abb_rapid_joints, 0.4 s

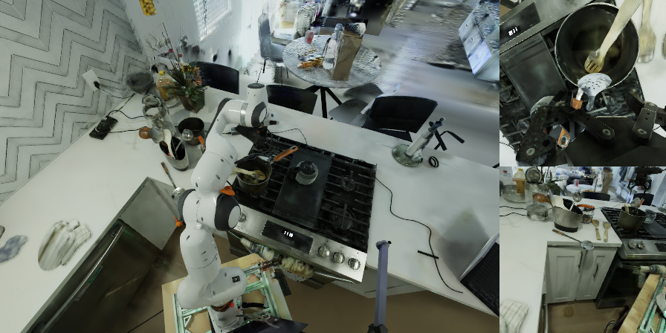R joints -6 25 -39 -71 7 86 22, 513 -379 253, -16 -6 -99, 89 42 -17, 85. Camera -124 -105 1097, 54 -18 -82, -31 -95 0
MoveAbsJ [-5.7,24.5,-38.5,-70.5,7.3,85.6,22.3], vmax, fine, tool0;
g_MoveTo 84.8;

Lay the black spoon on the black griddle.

MoveAbsJ [-8.5,26.7,-36.8,-67.1,8.7,82.3,23.7], vmax, fine, tool0;
